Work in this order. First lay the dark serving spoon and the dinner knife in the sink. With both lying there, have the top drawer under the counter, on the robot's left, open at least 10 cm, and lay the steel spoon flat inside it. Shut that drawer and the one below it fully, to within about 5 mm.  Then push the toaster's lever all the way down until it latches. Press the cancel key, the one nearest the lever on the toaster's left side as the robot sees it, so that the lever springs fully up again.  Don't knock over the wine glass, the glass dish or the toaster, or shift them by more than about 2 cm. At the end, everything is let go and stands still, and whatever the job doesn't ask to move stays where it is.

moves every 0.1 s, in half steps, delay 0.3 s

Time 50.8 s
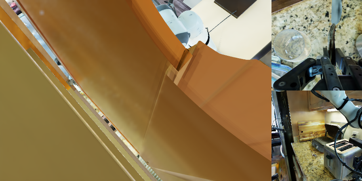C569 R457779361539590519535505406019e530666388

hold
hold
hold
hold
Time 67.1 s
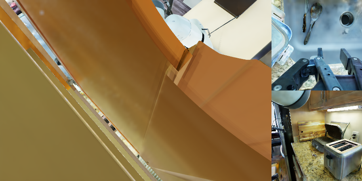C569 R384767430476597502433482572037e514679405

R496508501
R494504499
R492500500
R494500501
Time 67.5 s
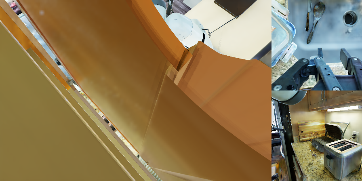C569 R387768430477597500432484572037e516677405

R495500503
R495500503
R495500503
R495500503
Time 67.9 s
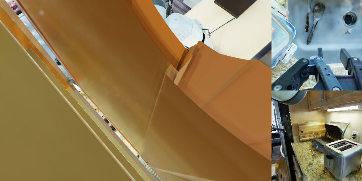C569 R386768430476597500433483572037e516677405

R495500503
R495500503
R495500503
R496502501
R496502501
R496504499
R498502500
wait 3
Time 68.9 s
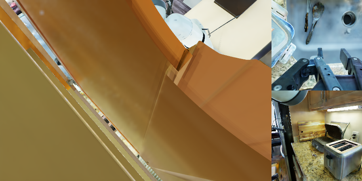C569 R386768430476597501433483572037e516677404

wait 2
R518496487501490496500
R535492477503482495500
R558486461506468492500
R583480453508458490500
R581478462508464490500
R593474461508460490500
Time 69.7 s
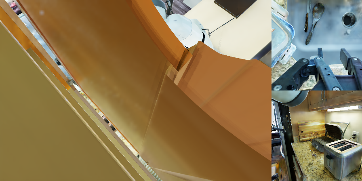C569 R386768429476597501430482569037e516677404

R603474458509456487500
R595480466508462490500
R602480461508460490500
R607480457508456490500
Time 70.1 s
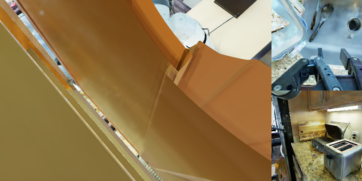C569 R393766422479598501419482556037e520672401

R596482464508460492500
R601482459508458492500
R604482456510456491500
R594484463509460494500
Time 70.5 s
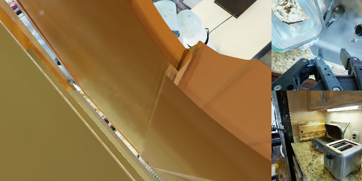C569 R402764416484599502410484540037e527665400

R599484459509458494500
R601484459511456495500
R592484463510460498500
R595484458510458498500
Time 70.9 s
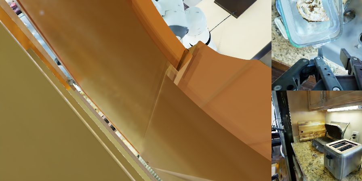C569 R412763409488599504404487523037e534659399

R598484455510454498500
R591486461508458498500
R595486458508456500500
R598488455510454500500
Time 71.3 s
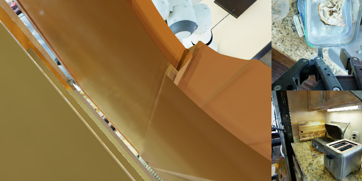C569 R423761403490599508401490506037e541654400

R590488457508458500500
R593488452509456502500
R595488452511454501500
R590490457509456502500
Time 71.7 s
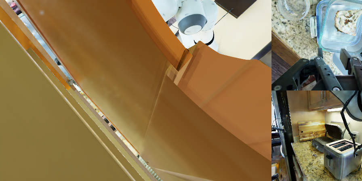C569 R434760396491599512401493488037e549650402

R594490454509456502500
R596490454509454504500
R590490457509458504500
R594492454509456504500
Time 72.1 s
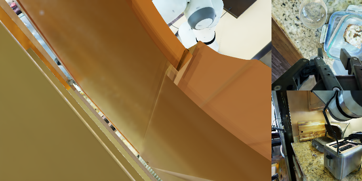C569 R444760389491598516405496470037e556646405

R593494452510456506500
R587494458510460506500
R590496457510458506500
R592496457510458508500
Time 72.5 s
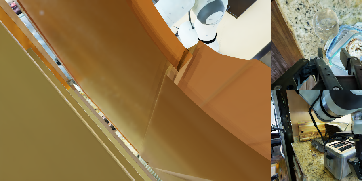C569 R455760382488597520412499453037e563644408

R584496463510462506500
R587498460510460508500
R589500460512458507500
R580500466510462508500
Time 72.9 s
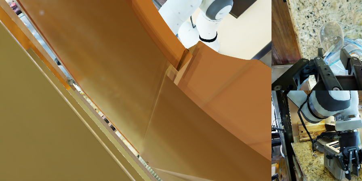C569 R466761375484596524422502438037e569642411

R584502465511460510500
R586502466513458511500
R577502471511462510500
R581504468511460512500
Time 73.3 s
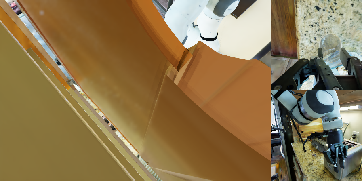C569 R477762368478594527434506425037e574642414

R583504467511458512500
R574504474511462512500
R577506471511460512500
R579508468512458514500
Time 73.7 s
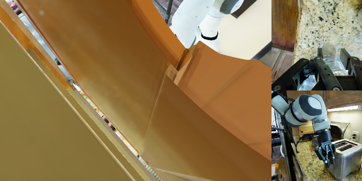C569 R488764362471591529448510415037e578641416

R568508475509462512500
R571510472510460514500
R575512471512458516500
R566510476510462514500
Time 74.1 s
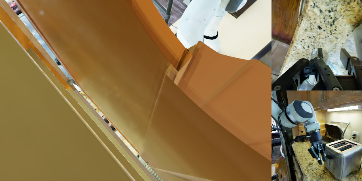C569 R498767356462588529463514408037e581641416

R569514473510460514500
R571514472512458514500
R562512476510462514500
R568516473512460514500
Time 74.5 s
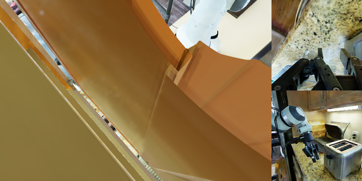C569 R509770350453584527478519404037e583641416

R569520471512458516500
R560520475512464514500
R563522472514462513500
R567524469515460513500
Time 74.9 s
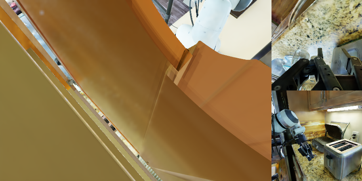C569 R519772345445580523493523403037e584641414

R559522473515464513500
R563524472516462515500
R566524467516460515500
R560522467515462513500
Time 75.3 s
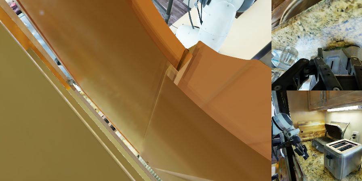C569 R529776340438577517509528405037e585641411

R563522462515462513500
R564524458515460513500
R560522459515464513500
R565526455515462513500
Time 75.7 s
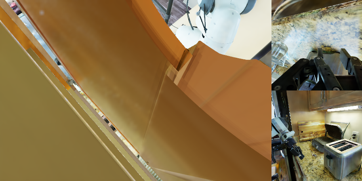C569 R540781336433573511523536410037e585642405

R569528452517460510500
R567528455515462511500
R569530454516462508500
R572532451516462508500
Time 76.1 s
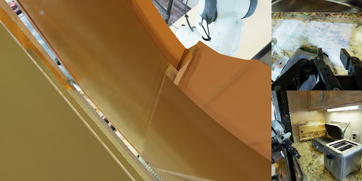C569 R550785331428570505536543417037e585643398

R571532452516462508500
R572534451518460508500
R574536451518458508500
R572534451518460508500
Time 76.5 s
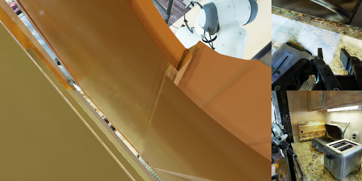C569 R561790325427568498548549427037e585646389

R574536449521458509500
R575536446521458509500
R572536447519460510500
R572538447519458512500
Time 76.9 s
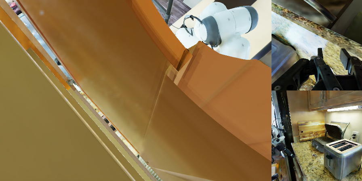C569 R572795320426567491557555440037e586650379

R573540445520456514500
R566538449517460512500e508552432
R567542444518458514500e512558431
R568544440518458516500
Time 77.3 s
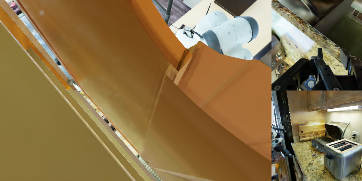C569 R582801313426565484564562455037e587656369

R561540446516462515500
R562544443514460517500
R563546437515458521500
R550538444513462519500
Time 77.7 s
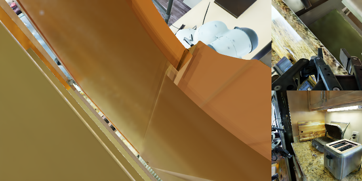C569 R591807307425562476567569471037e590664360

R549544441512460522500
R550548434512458524500
R540540445509464520500
R541544442510464524500
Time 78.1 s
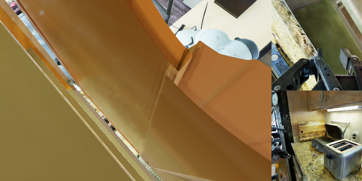C569 R599813300425558467564575486037e594672353

R544548436511460526500
R542550430511456528500
R543554432511456528500
R534552436511458528500
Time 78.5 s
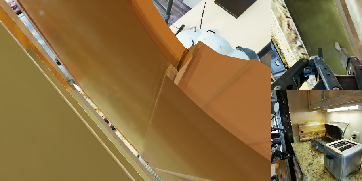C569 R604820293426552457558582499037e599682347

R528548439509460527500
R512546439509460527500
R500544440509462527500
R499530455507470519500
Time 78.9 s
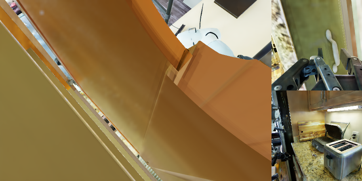C569 R608828285429545446546588513037e604692344

R496524460506478515500
R497518464505482511500
R497516464504482509500
R498516467504484507500
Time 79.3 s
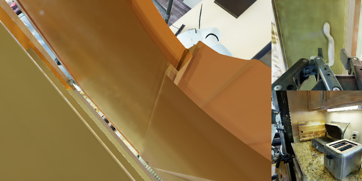C569 R606835278432539438534592521037e607699341

R507512478505486503500
R510512481504488501500
R512510481506488501500
R509510479506488501500
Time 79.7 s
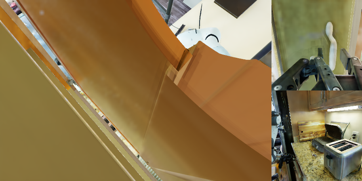C569 R602837274433536435529593522037e606702340

R507512480506488501500
R505514480506490501500
R506514482508490498500
R511514485508490498500
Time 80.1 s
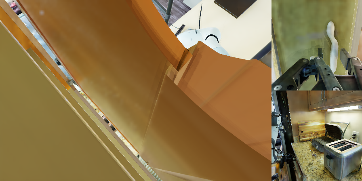C569 R601838272433535434528594522037e606704340

R514510488508490498500
R514508490508490498500
R514508490508490498500
R514508490508490498500
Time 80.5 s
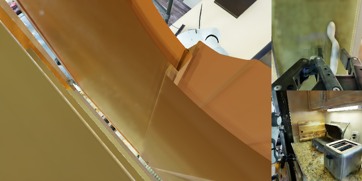C569 R600839271433535434527594522037e606705340

R514508490508490498500
R511504493506494499500
R505502497
hold
hold
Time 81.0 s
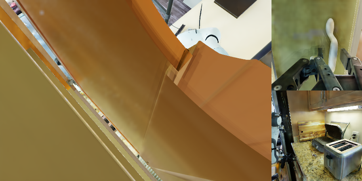C569 R601840270435536433527593525037e606705340

hold
R500496502
R500496502
R500496502
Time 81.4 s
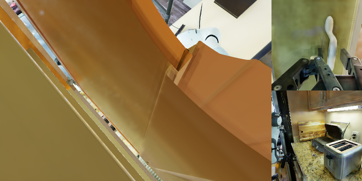C569 R601840269436537433527593526037e605705340

R500496502
R500496502
R500496502
R500496502
R500496502
hold
R499498502
R499498502
R499498502
R499498502500500500463
R499498502500500500463
R499498502500500500466
R499498502500500500476
R498498500498500500485
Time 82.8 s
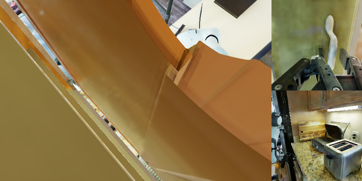C569 R602840269436538433527593526030e605705340

R498498500498500500485
R498498500498500500485
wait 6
R514498517501500498490
R531498534505500495490
R550498552510500489490
R566498568513500486490
R577498578515502484490
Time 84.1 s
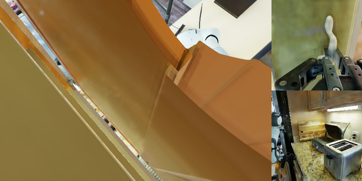C569 R602840270437538433527592527015e605704340

R582498581517502484490
R580498581516502482490
R574498576516502482490
R555498556513504486490
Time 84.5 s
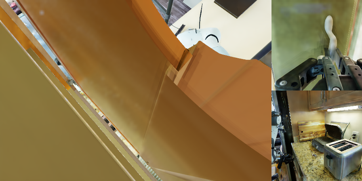C569 R609840276439543433531590530015e606702340

R549498550514504488490
R542498543512504489490
R539498540512504489490
R536498538512504489490
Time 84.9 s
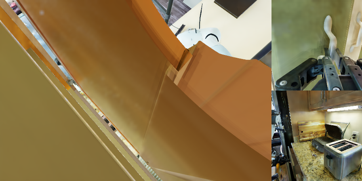C569 R619841285442550436536586535015e607699342

R536498537512504491490
R533498535510504491490
R530498532510504491490
R528498530510504491490
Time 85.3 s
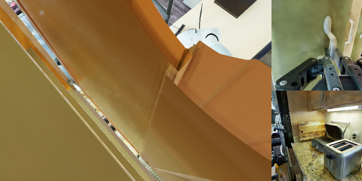C569 R622841289444554437539584538015e607698342

R528498528509504494490
R528498528509504494490
R523498525509504494490
R520498522509504494490
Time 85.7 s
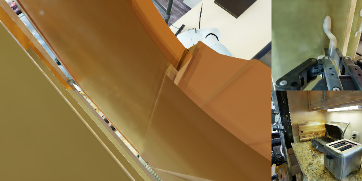C569 R625841292445556438540583539015e608697343

R517498520507504494490
R514498517507504494490
R514498517507504496490
R514498517507504496490
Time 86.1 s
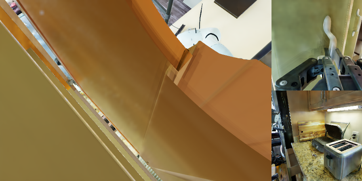C569 R626841293445557439541582540015e608696343

R512498516505502497490
R509498512
R504498507
hold
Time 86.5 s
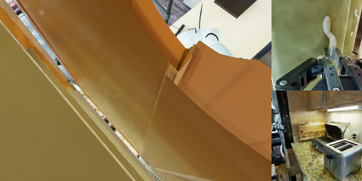C569 R627841294446559440543581540015e608696343

R496498499
R495498497
R495498497
R495498497
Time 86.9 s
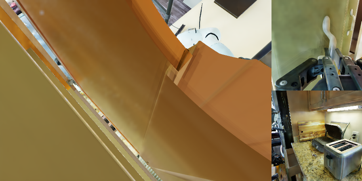C569 R629841295446561441544579541015e608695343

R495498497
R495498497
R495498497
R495498497
R495498497500500502525
R495498497500500502525
R495498497500500502525
R500498490498498500516
R502504485498500500507
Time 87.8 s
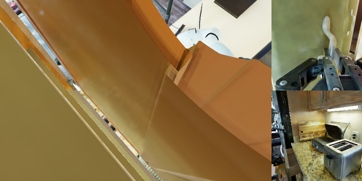C569 R629841296446561442544579542019e608695344

R500504484
R498506484
R498506484
R500506484
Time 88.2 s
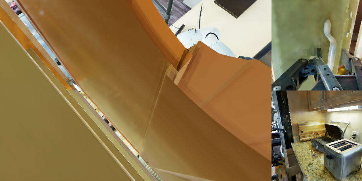C569 R628840297446561442543579543040e608694344

R501506485
R500508492
R501508496
R513500509503500497500
R525490519506502492500
R533484525509504487500
